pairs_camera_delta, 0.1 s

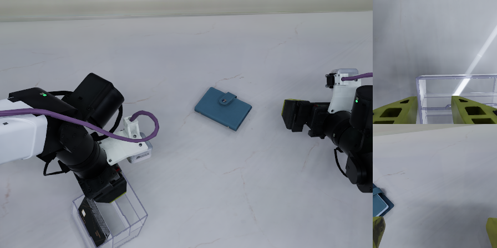R 257 -43 798, -21 -47 86, 97 -4 22, 95. L -138 108 714, 20 49 85, 53 68 -51, 34. Camera 710, 0 -58 -82

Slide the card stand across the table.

R: position x=+0 y=+0 z=+0 | L: position x=+3 y=-1 z=+11 rotation rx=+1.9 ry=+1.0 rz=+0.5 grip=-1
